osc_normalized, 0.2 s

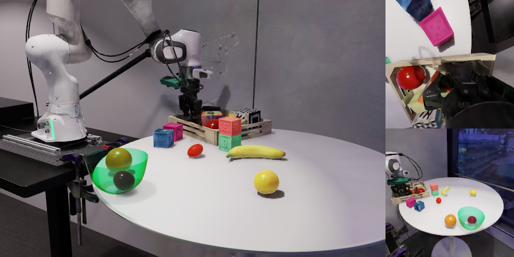R 383 283 43, -1 0 -100, -90 44 1, 55. Camera 1177 -891 375, -54 81 -25, 83 55 0

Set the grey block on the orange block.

[-0.012, 0.014, 0.097, 0.000, 0.001, 0.005, 0.67]
